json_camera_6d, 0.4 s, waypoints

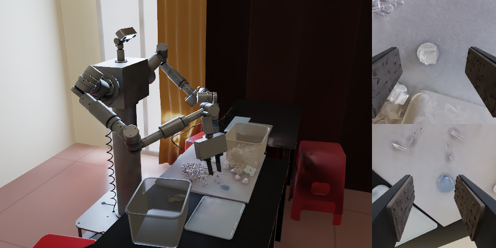R 133 215 1645, 17 96 22, 83 -26 49, 38. L 144 142 1905, -1 94 35, 2 -35 94, 58. Camera 843, 0 -94 -34
{"right": {"position": [0.133, 0.215, 1.645], "rotation": [-0.531, -0.098, 0.841, 0.831, -0.256, 0.494], "gripper": 0.038}, "left": {"position": [0.144, 0.142, 1.905], "rotation": [-1.000, -0.013, 0.014, 0.017, -0.352, 0.936], "gripper": 0.058}}

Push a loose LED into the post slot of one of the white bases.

{"right": {"position": [0.163, 0.231, 1.669], "rotation": [-0.737, -0.067, 0.673, 0.664, -0.255, 0.702], "gripper": 0.036}, "left": {"position": [0.142, 0.144, 1.901], "rotation": [-1.000, -0.009, 0.022, 0.024, -0.342, 0.939], "gripper": 0.056}}
